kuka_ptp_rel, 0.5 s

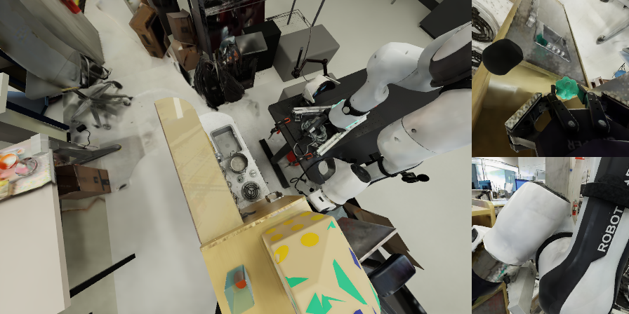R joints 40 38 -5 -128 -13 205 11, 515 416 288, 46 41 -79, -65 76 2, 42. Camera 761 194 986, -9 -26 -96, -93 36 -1

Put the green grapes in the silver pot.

PTP_REL {A1 -0.11, A2 -6.19, A3 -0.73, A4 -8.24, A5 0.95, A6 -2.35, A7 -0.23}
GRIP(3.0)
